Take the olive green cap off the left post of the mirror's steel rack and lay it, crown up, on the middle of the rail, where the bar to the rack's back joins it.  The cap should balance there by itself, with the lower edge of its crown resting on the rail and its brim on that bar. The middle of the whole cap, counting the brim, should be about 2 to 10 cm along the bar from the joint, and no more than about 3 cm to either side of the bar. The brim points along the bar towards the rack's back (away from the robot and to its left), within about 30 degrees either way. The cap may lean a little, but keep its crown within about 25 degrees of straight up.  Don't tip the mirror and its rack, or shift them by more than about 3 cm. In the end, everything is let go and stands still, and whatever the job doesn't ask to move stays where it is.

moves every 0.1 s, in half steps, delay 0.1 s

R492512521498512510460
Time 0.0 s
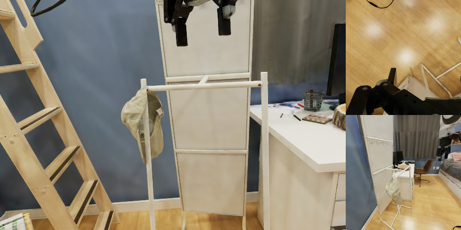C516 R510502349505599489435512575087e405424297

R484522539497522522460
R475532560495532532460
R475532572494538538460
R479532579492540539460
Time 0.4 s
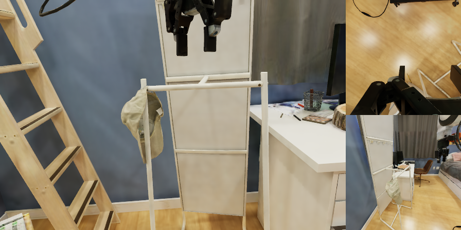C516 R507506353496599488442507581060e410423300

R481530580491542541469
R481528582491542541479
R479528581493542542488
R479526581494540540500
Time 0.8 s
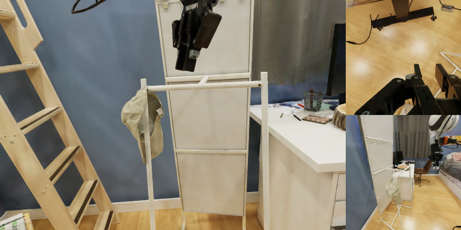C516 R502513364474596489458500591025e423422308

R479526581492540539500
R477524581492540539500
R477524581491540541500
R477524581491540541500
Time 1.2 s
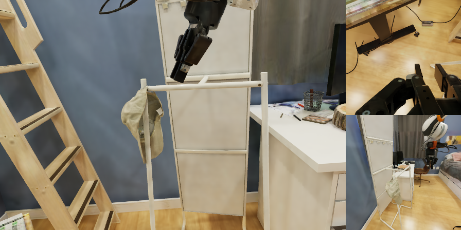C516 R498518374455589493478496597024e435424316

R477524581491540541500
R479524581491542541500
R479524579491542541500
R480524577493540542500
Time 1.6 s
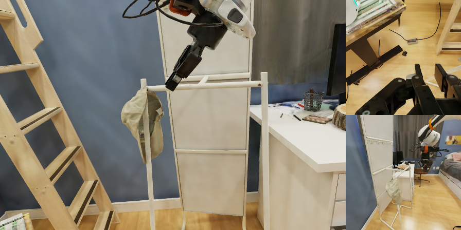C516 R494524386439579502498496600024e445427323

R480522576493540542500
R481520574493540542500
R481520572493540542500
R481518572493540542500
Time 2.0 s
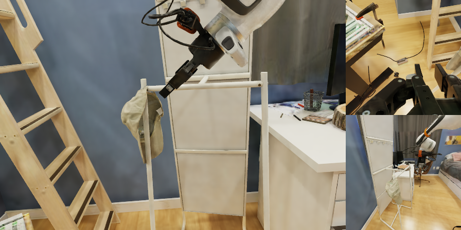C516 R489530397426566513518501598024e453432328

R483518570493540542500
R483518570493540542500
R483518570493540542500
R482520568493542542500
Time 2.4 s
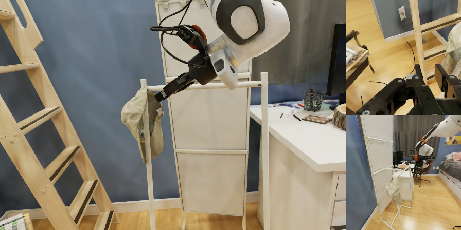C516 R486534406419553525534507594024e459436332

R480522567491542541500
R480524565492542539500
R481524563492542537500
R488516547494532527500
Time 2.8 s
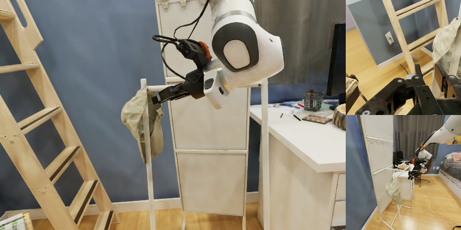C516 R483538416416537540549518585024e464440335

R489512541495530525500
R492508539493528523500
R492506537493528523500
R494504527494522517500
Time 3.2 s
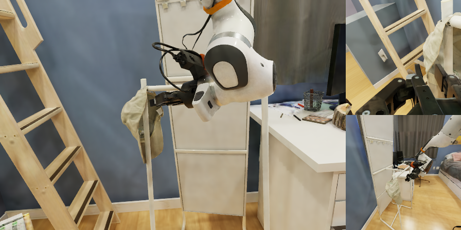C516 R480542424419526552558528577024e466443337

R495504523495520515500
R497502522495520513500
R499502522497518516500
R497502522497518516500
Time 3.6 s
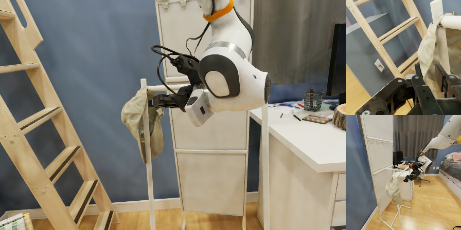C516 R479543427421521558561533571024e466443337

R497504522497518516500
R497506522495518513500
R501502516496514511500
R502500511496512507500
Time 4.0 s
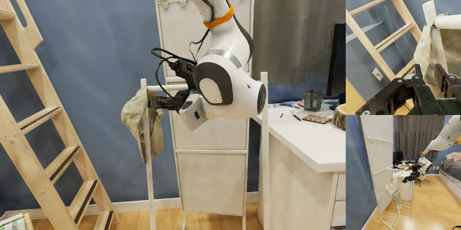C516 R478545429424517562564538567024e467444338

R505496507497508505500
R505494505497508504500
R505494505497506504500
R505494505497506504500
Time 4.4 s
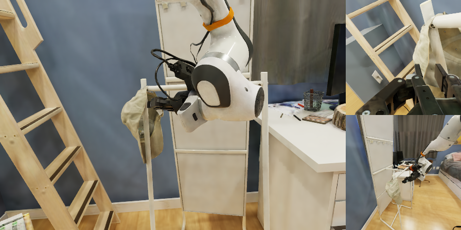C516 R477545430425516564564539566024e467444338

R504494503498506502500
R502496500
R500496500
R498494498
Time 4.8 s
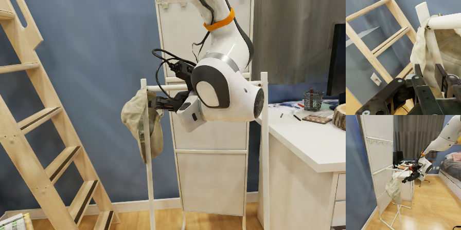C516 R478545431426516565565540564024e468444337

R498494500
R498494500
R498496500
hold
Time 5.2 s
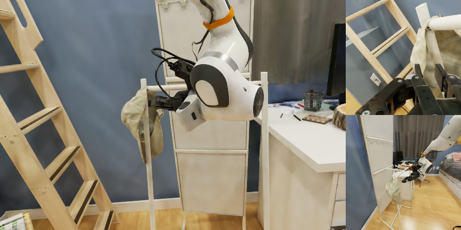C516 R478544431426516566566540564024e467444337

hold
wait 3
R492512509
R484522517498498500500
R479526520
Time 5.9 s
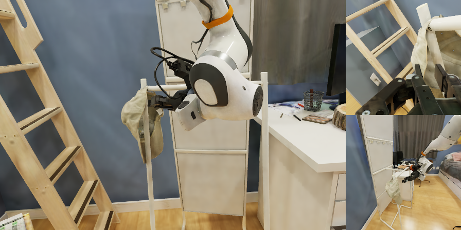C516 R478544431427516566566540563024e467443337

R479528520
R477526524
R476524528
R473522531
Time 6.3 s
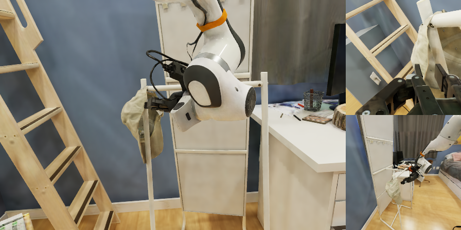C516 R474547433426518565566541563024e466443338

R473520531
R479518524
R482516519
R487514516
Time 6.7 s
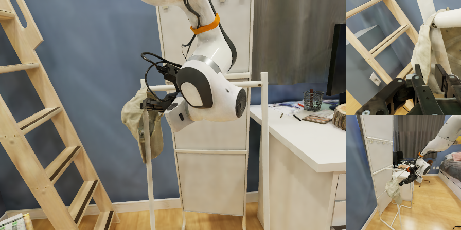C516 R470548437426518565565542563024e465444340

R487514516
R485514515
R484514517
R482514517
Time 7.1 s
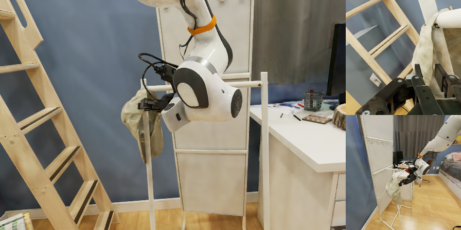C516 R468548439426518565565542563024e465444340

R487514514
R492514509
R497512505
R501512504
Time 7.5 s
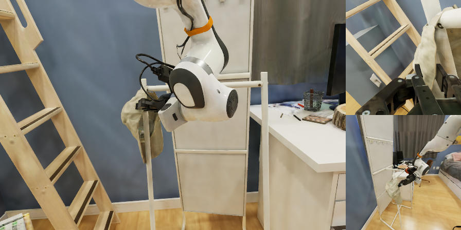C516 R466548440426518565565542563024e464444341

R501510504
R501510504
R501508504
R501506504
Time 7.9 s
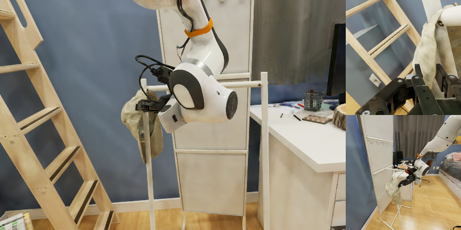C516 R466549440426517565565541563024e465444341

R503502505
R505500505
R505498503
R504498501
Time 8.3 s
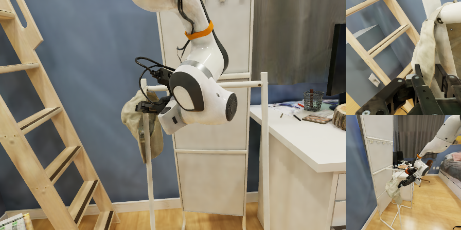C516 R466550440426517565566541564024e465445342

hold
hold
hold
hold
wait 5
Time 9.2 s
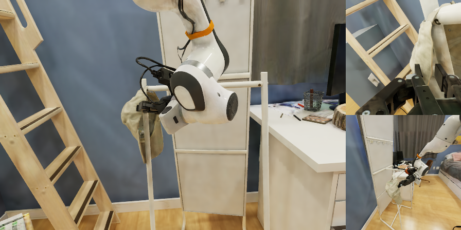C516 R467550441426517565566540564024e465445342

R492498500500500500487
R487498501500500500487
R489498502500500500480
R494498501498502500487
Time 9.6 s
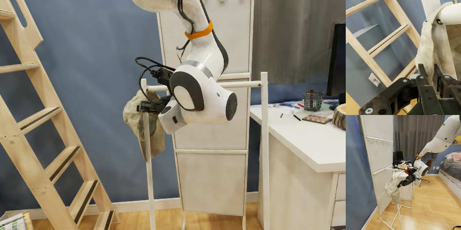C516 R466550441426517565565540564012e465445342

R498500498498502500488
R498500498498502500489
R498500498498502500489
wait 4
R491490502
R483480505
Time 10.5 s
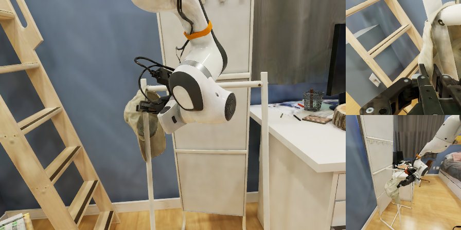C516 R465550441426517565565541564011e465445342

R478460508
R476442509
R480420510
R486404509501500496491
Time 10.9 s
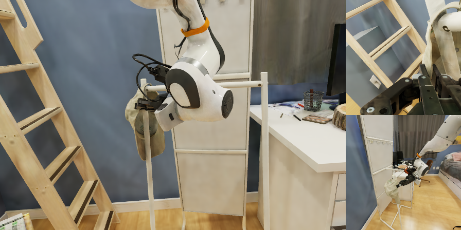C516 R464548441426517565565542563009e463443342

R487408512504498499491
R492426509504498499492
R495450503504500499493
R496472499502500500493
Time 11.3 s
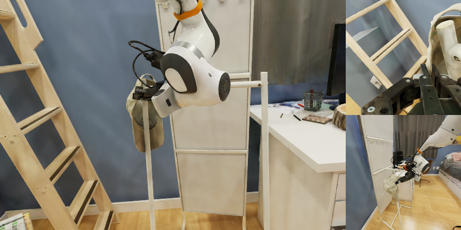C516 R463539443426519565566541563007e458438339

R495484497502500502493
R496488499
R498486500
R498486500
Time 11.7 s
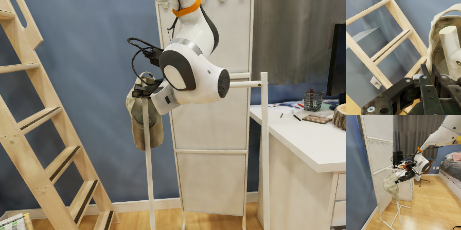C516 R462538443427519565566541563007e457437338

R498488500
R498490500
R498494500
R500498500
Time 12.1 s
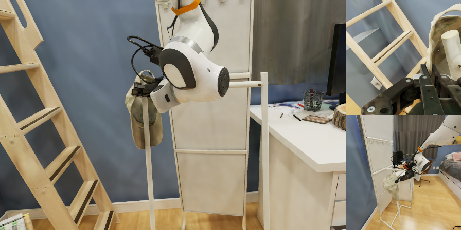C516 R462536443426518565566541563007e457437338

hold
hold
hold
hold
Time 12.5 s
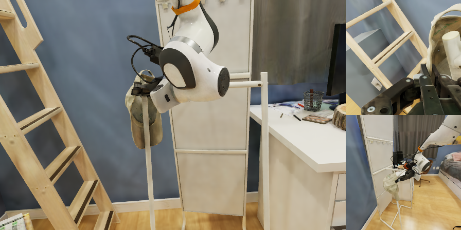C516 R462536443426518565566541563007e456437337

hold
R500476502511500498493
R500450502521500496493
R502418502536500493493
R504398503545502491493
R505396503551504490493
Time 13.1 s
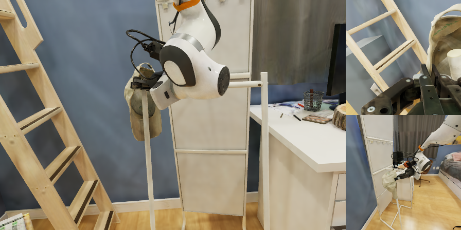C516 R462530443426512566565537566007e456436336

R505400505553506493493
R509416506554510495493
R513430507554512497493
R521448506553516499493
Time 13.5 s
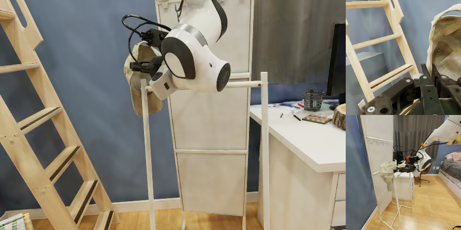C516 R463512445428493569568515572007e455434333

R527460506553518501493
R538478504553522501493
R545490501553524503493
R552504497551524502493
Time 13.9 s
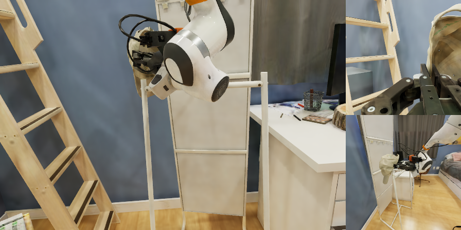C516 R467503445435475571574498567007e458436333

R557510491551524502493
R564518487551526500493
R571522484551526498493
R575528481552526497493
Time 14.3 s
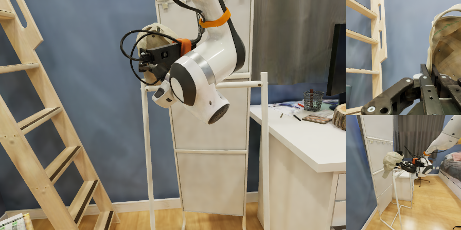C516 R475501442445456571582485555007e465442335

R580534478552524495493
R583544472552522495493
R584554469554522495493
R561552480540514496493
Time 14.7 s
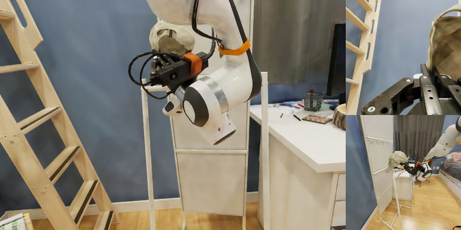C516 R486503436453440565588472538007e476452337

R555564481537512498493
R553572480538510496493
R544570483536508495493
R541580490531504498493
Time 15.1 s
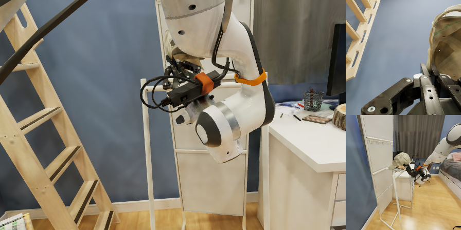C516 R496508432459428556591468524007e485465338

R531584496526502501493
R522582501522500503493
R516576503518500502493
R509566504516500499493
